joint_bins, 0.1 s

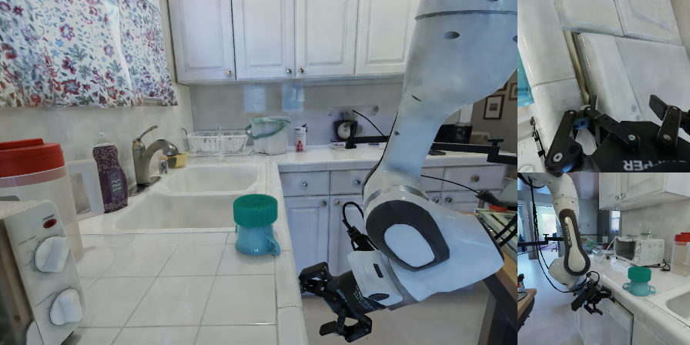R joints 46 46 -17 -130 -145 141 99, 491 149 -108, 75 -11 -66, -65 8 -76, 88. Camera 425 588 305, 33 -91 -25, -94 -33 -4

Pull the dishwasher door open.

128 128 128 128 128 128 128 255
